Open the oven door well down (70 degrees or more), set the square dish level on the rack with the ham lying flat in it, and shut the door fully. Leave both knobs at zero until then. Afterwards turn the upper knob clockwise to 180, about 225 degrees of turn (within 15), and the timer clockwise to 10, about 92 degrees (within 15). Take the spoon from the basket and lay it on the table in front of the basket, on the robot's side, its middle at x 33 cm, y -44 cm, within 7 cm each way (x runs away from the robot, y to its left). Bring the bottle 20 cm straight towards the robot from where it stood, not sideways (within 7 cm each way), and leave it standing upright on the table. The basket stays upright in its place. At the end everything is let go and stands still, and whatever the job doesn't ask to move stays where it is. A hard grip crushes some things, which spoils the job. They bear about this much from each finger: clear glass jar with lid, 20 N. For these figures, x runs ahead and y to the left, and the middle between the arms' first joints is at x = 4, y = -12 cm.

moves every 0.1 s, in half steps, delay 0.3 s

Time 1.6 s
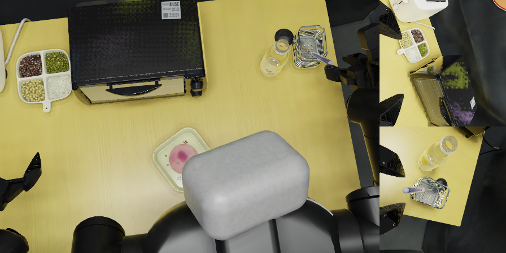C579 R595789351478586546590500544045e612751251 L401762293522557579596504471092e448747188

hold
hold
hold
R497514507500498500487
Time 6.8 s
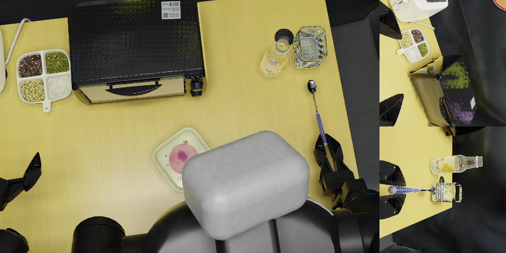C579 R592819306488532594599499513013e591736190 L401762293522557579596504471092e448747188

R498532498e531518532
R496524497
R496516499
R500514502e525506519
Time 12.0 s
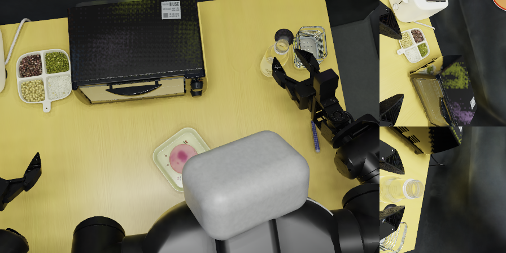C579 R561792359466543584593500537055e622743230 L401762293522557579596504471092e448747188

R492504513500500500491e481514505
R497502504500500502491
R502500502502500500491
R500500500502500500491
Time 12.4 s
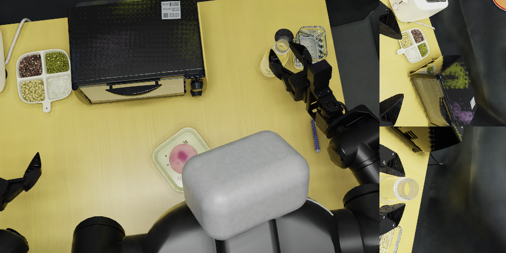C579 R558794364466543584592500538045e619746234 L401762293522557579596504471092e448747188

R498502500500500500491
R498502500498500500491
R498502500500500500491
R498500500500500502491
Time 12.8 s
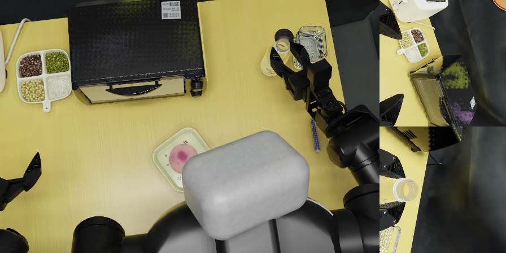C579 R559794365466542584593499538036e618747234 L401762293522557579596504471092e448747188

R500502498500500500495
R500500500500500500495
R501478494500500500495
R502456488500500500506
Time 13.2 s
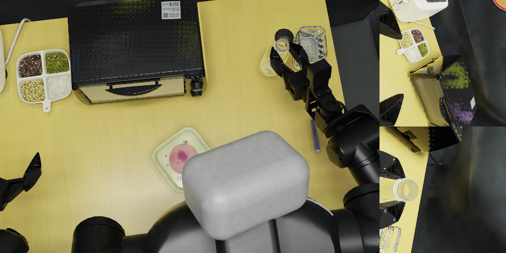C579 R559794365466542584593500538033e618747234 L401762293522557579596504471092e448747188

R503460494
R502482500
hold
hold
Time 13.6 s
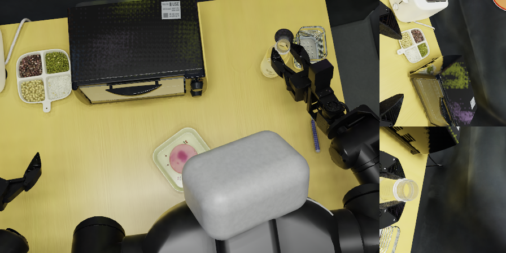C579 R559789363465542584592500538034e620746233 L401762293522557579596504471092e448747188

hold
R505498471
R509498441
R508504436
R510504437
R511500431
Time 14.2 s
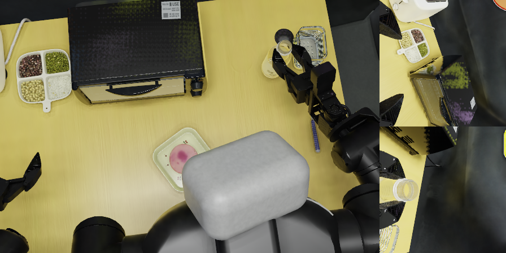C579 R559788360466542584593500538034e621744230 L401762293522557579596504471092e448747188

R510504435e501472439
R510504435e497470438
R509500430
R508502436
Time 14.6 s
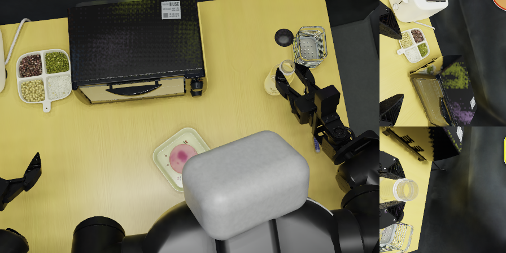C579 R561789345465542584592500538034e624737217 L401762293522557579596504471092e448747188

R508504434
R509502430
R508506434
R508506445
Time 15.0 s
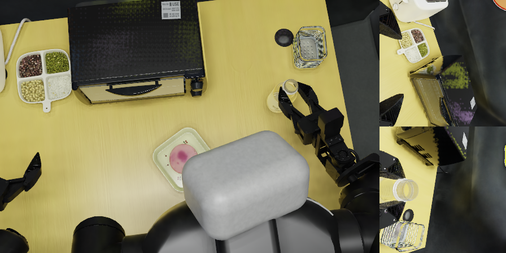C579 R563789333466542584593500538034e624730207 L401762293522557579596504471092e448747188

R506504454e487472463
R505504460e486478467
R506504469
R504502480
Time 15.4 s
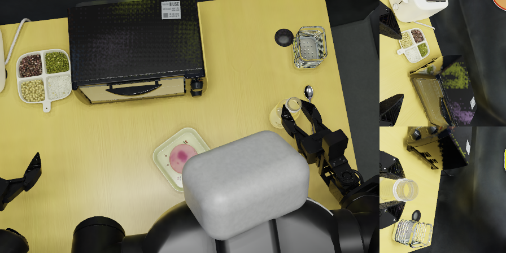C579 R564789321465542584592500538034e624723199 L401762293522557579596504471092e448747188

R503508484
R502510488
R500512490
R499510494
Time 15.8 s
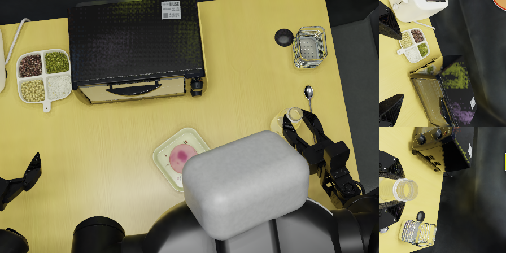C579 R565790317466542584593500538034e622720195 L401762293522557579596504471092e448747188

R499510496
R501512496
R500512498
R500512498
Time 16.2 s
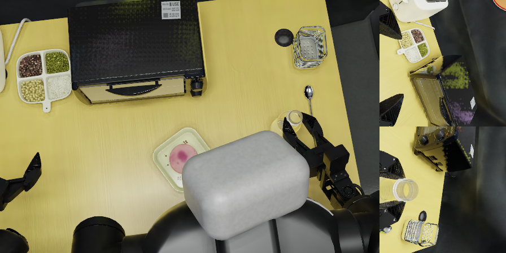C579 R565792315466542584593500538034e622720195 L401762293522557579596504471092e448747188

R498506500500500500527
R498502502500500500527
R498500502500500500521
R500498502500500500508
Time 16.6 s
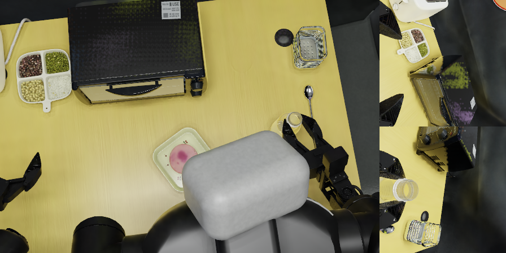C579 R565794315466542584593500538038e621720195 L401762293522557579596504471092e448747188

hold
hold
hold
hold
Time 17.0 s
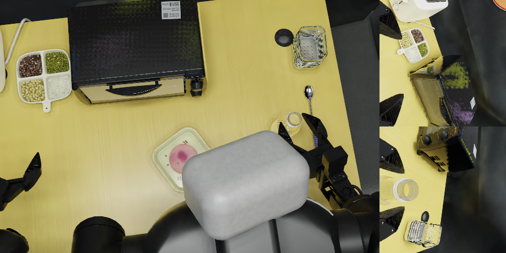C579 R565794315466543584592500538059e621720194 L401762293522557579596504471092e448747188

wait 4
R512478470
R524454437
R531448418
R532450416
R520474449e489436470
R508496479e488478486
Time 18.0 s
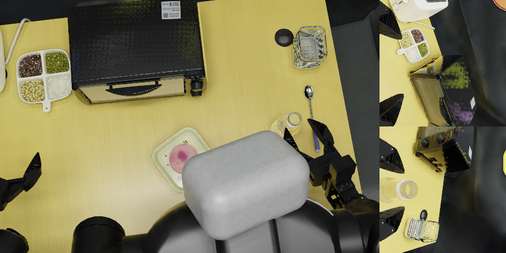C579 R568787308466541584593500538059e622712190 L401762293522557579596504471092e448747188

hold
hold
hold
hold
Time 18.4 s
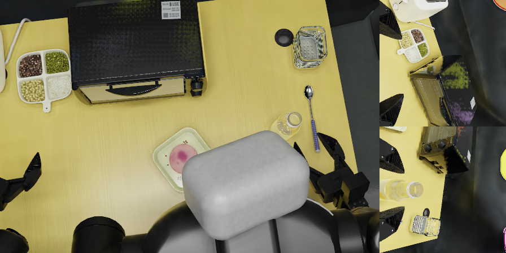C579 R571782300466542584593500538059e621700185 L401762293522557579596504471092e448747188

L500500500506486501460
L498500502512472500460
L502498500514468499460
L504498503514468499469e535434413
L503506493510468500485e513402388
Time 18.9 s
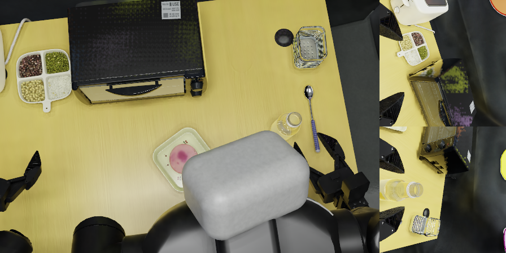C579 R571782300466543584593500538059e621700185 L401762293513554583598505481071e453746185

L505512487508470499493
L508512491509472498500
L509510494511470498500e506420444
L511508496511470498500e503430454
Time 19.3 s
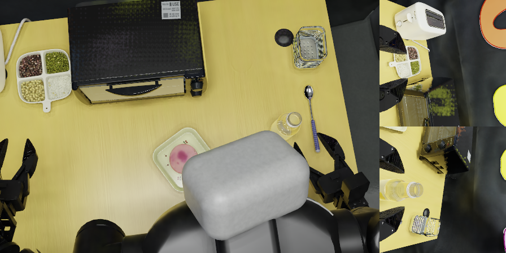C579 R571782300466543584593500538059e621700185 L399761295494544590600507504042e460737174

L513512494511472496500
L513508498513470496500
L508506499513468498500e506480489
L512506502513470498500e499490494
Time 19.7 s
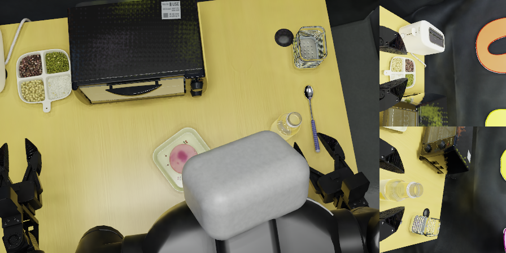C579 R571782300466543584593500538059e621700185 L399761294471535589595505529041e462723164

L512508502515472497500
L512510502509484496500
L508506501503494496500e496500501
Le488494498
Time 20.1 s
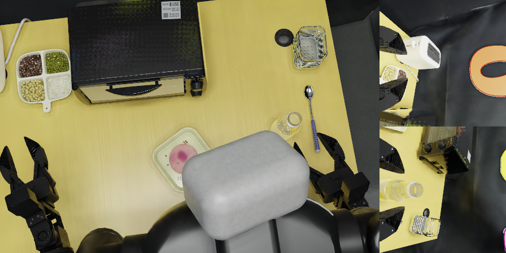C579 R571782300466543584593500538059e621700185 L398761293452527584587502549041e464720163

hold
hold
hold
L503500505503500496500e498504502
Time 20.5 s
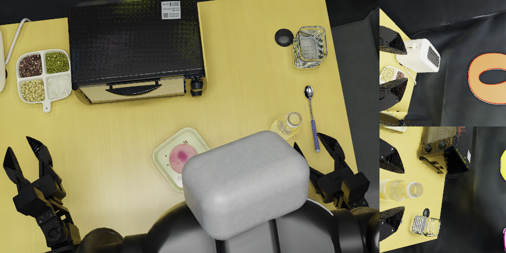C579 R571782300466543584593500538059e621700185 L399761293448526582585500553041e464721163

L509494518512496488500e495514507
L515486537522488478500e489530516
L527486554529484463500e483546527
L539490564535482452500e479554537
L548498568535480441500e477560545
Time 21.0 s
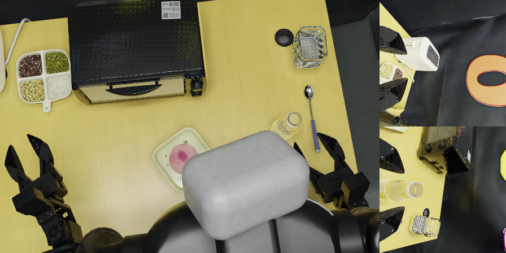C579 R571782300466543584593500538059e621700185 L400760296447524581582489557041e463724165

L566518573529482430500e474564552
L586530575520486424500e473564560
L608542573512492423500e472562564
L630550569504500423500e471556566
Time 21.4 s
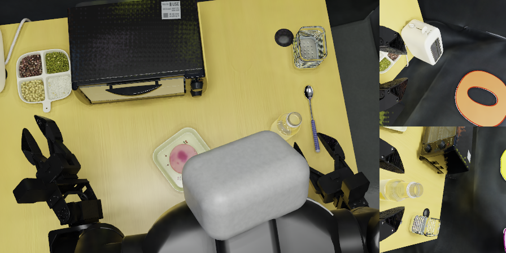C579 R571782300466543584593500538059e621700185 L407761307445527579562451561041e460733171

L648554558494508426500e471548566
L654548545488512433500e474542564
L649538530484516444500e477534559
L634530515482518456500e481526549
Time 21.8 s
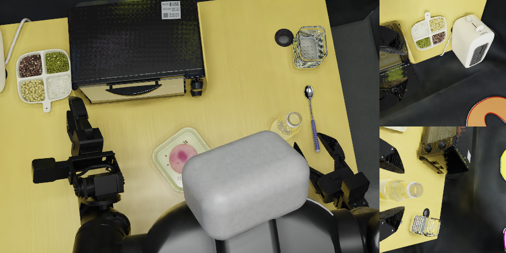C579 R571782300466543584593500538059e621700185 L434773320466554577517423561041e454745185

L601518507485514469500e485518538
L560510503491510482500e490510522
L526504501497504493500e494504509
L504500501
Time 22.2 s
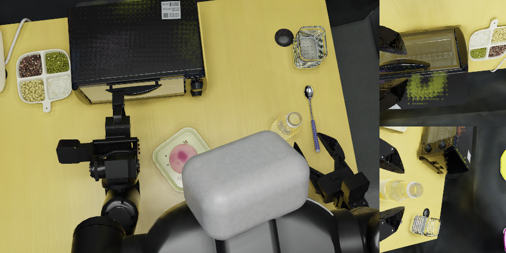C579 R571782300466543584593500538059e621700185 L458779323492569572499427569041e451751193

hold
hold
hold
L499510508
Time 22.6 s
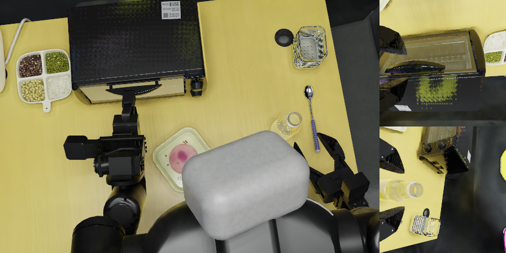C579 R571782300466543584593500538059e621700185 L463780324498571571497429571041e449752196

L499518516
L500522520e475506526
L502522523e471506527
L504522523
L502522521
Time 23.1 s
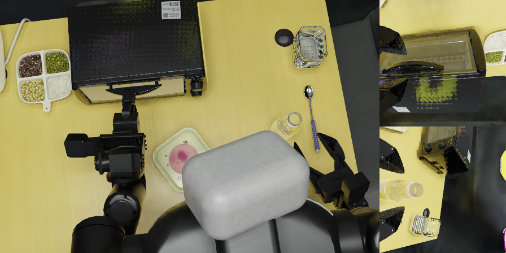C579 R571782300466543584593500538059e621700185 L463783326497571571496429571041e448753198

L501520518
L502514513500500500492e483502517
L502510509500500500492e479500514
L501504504500502502486
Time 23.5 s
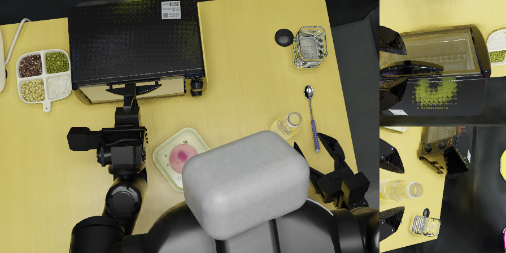C579 R571782300466543584593500538059e621700185 L463786330497571571497429571041e446754202

L502502500500502500490
L502504488500500500493
L503508474
L504510466
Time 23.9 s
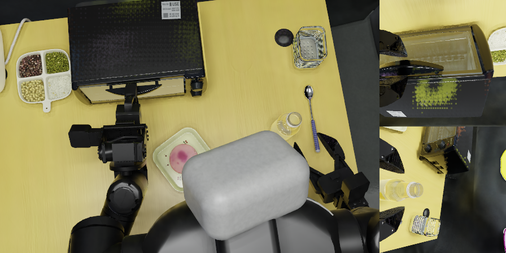C579 R571782300466543584593500538059e621700185 L463787332497570571498429570029e443754203

L505512464
L505514464500500500500
L505514464502502500500
L505516462
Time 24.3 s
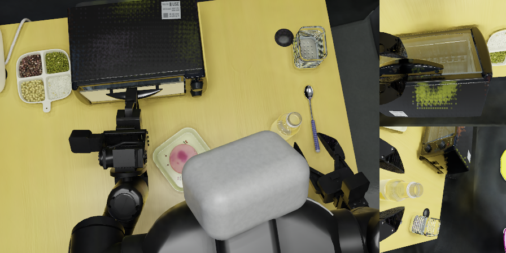C579 R571782300466543584593500538059e621700185 L463788328497570572498428570028e443752200

L505518464502500498500
L505518464506500499500
L505520462504500499500
L505522464504500501500
